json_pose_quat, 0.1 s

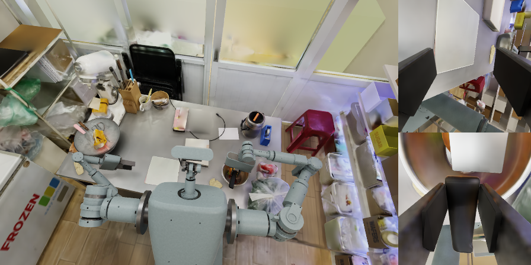R 322 -242 165, -12 4 -99, -24 -97 -1, 32. L 319 411 133, 14 -83 -54, 10 -53 84, 59. Camera -134 -43 1371, 51 3 -86, 9 -100 2
{"right": {"position": [0.322, -0.242, 0.165], "rotation": [0.010, -0.990, 0.122, 0.063], "gripper": 0.032}, "left": {"position": [0.319, 0.411, 0.133], "rotation": [0.476, 0.875, 0.080, 0.038], "gripper": 0.059}}

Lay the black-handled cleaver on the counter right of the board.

{"right": {"position": [0.318, -0.227, 0.165], "rotation": [0.011, -0.988, 0.139, 0.063], "gripper": 0.025}, "left": {"gripper": 0.060}}
